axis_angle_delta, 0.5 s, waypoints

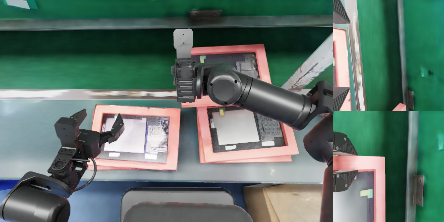R 540 -19 116, 57 4 -82, 6 -100 -1, 28. L 379 238 132, 82 -12 -56, -14 -99 1, 108. Camera 149 1 852, 30 5 -95, 2 -100 -4

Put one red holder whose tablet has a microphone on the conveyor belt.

right position: 7.8 1.5 -1.1; rotation: 0.03 0.00 -1.00 1.8; gripper: 1.7
